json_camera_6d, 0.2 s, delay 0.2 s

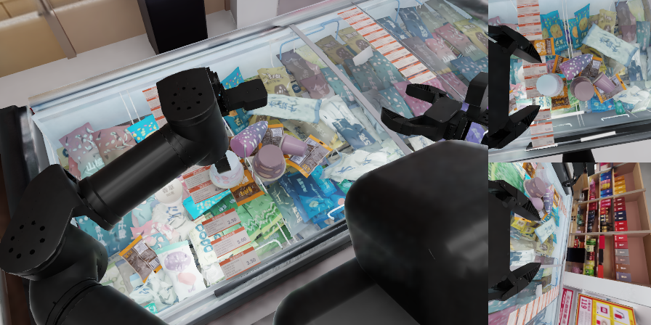R 332 -148 772, -65 -48 59, 74 -58 35, 94. L -55 -19 779, 13 45 88, 29 83 -47, 94. Camera 757, 0 -51 -86
{"right": {"position": [0.332, -0.148, 0.772], "rotation": [-0.170, -0.661, -0.731, 0.738, -0.577, 0.349], "gripper": 0.094}, "left": {"position": [-0.055, -0.019, 0.779], "rotation": [0.947, -0.322, 0.022, 0.294, 0.834, -0.467], "gripper": 0.094}}

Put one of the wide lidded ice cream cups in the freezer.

{"right": {"position": [0.332, -0.148, 0.772], "rotation": [-0.170, -0.661, -0.731, 0.738, -0.577, 0.349], "gripper": 0.094}, "left": {"position": [-0.051, -0.014, 0.775], "rotation": [0.948, -0.318, 0.022, 0.290, 0.834, -0.468], "gripper": 0.094}}
